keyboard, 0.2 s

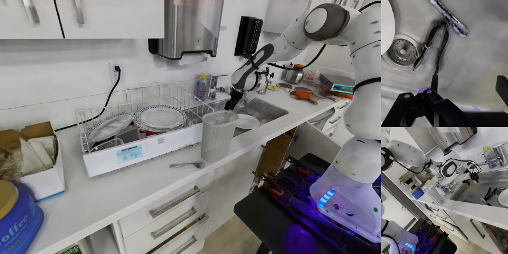R 282 520 1062, -16 98 15, -61 2 -79, 73. Camera 564, 4 52 85, 100 -7 0

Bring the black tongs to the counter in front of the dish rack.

> d15 f48 w9 i1 e8 j2 x1
